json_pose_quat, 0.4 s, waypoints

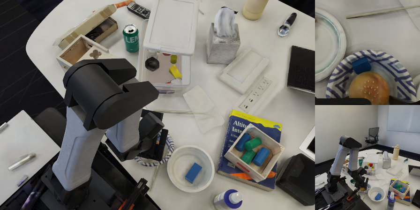R 237 -42 41, 46 3 -89, 38 -91 17, 69. Camera 77 -204 836, 35 29 -89, 65 -76 1
{"arm": {"position": [0.237, -0.042, 0.041], "rotation": [0.037, 0.949, 0.210, 0.234], "gripper": 0.069}}

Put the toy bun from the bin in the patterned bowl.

{"arm": {"position": [0.238, -0.044, 0.044], "rotation": [0.041, 0.946, 0.216, 0.239], "gripper": 0.035}}
